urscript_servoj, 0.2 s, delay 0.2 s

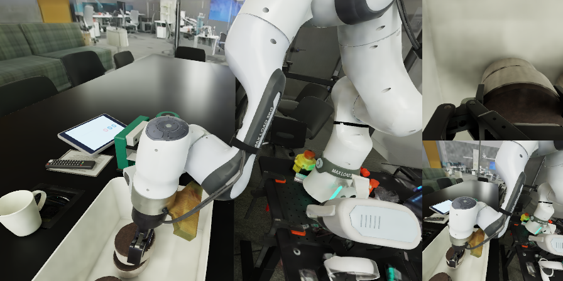R joints 13 36 11 -118 -30 161 50, 553 267 80, 15 1 -99, 3 100 2, 79. Camera 429 561 583, -1 -86 -52, -99 -6 13
servoj([0.2339, 0.6314, 0.1893, -2.0621, -0.5172, 2.8123, 0.8781])
rq_move(27)

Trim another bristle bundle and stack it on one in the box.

servoj([0.2973, 0.6959, 0.1242, -2.0003, -0.5548, 2.8271, 0.9354])
rq_move(142)
